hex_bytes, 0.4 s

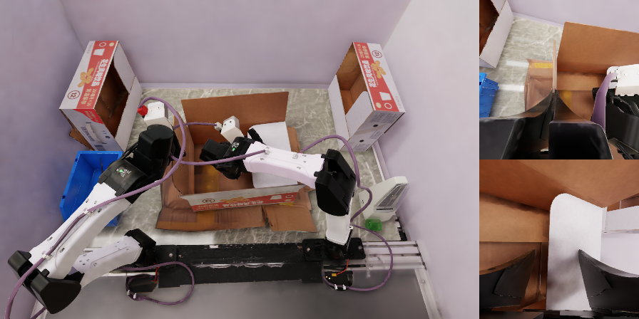R 78 777 486, 31 50 81, 77 -63 10, 83. L -162 664 448, 2 42 91, 97 -21 7, 2. Camera 943, 3 86 50, 100 -4 0

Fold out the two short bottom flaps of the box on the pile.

8BFA9C74484E80F87104B800800800800800800FFF
